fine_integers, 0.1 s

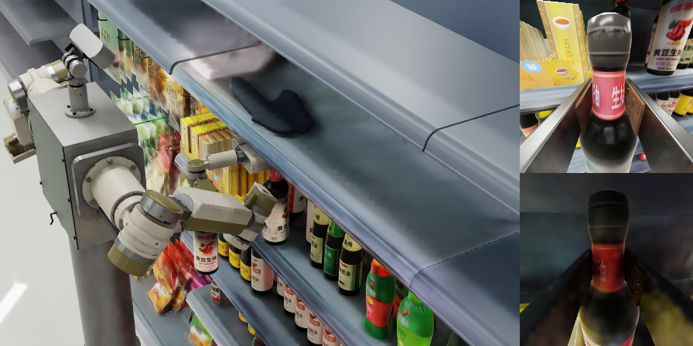R 623 75 224, 99 -13 0, -13 -99 1, 33. L 379 179 22, 97 -25 -2, -25 -97 -1, 33. Camera -428 -1586 1343, 42 74 -53, 87 -49 0
62289,7536,22351,21466,-1274,21514,3276,37858,17875,2192,21048,-2780,20741,3327

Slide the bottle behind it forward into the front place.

62370,7553,22252,21507,-1303,21498,6698,37879,17890,2190,21045,-2769,20747,0
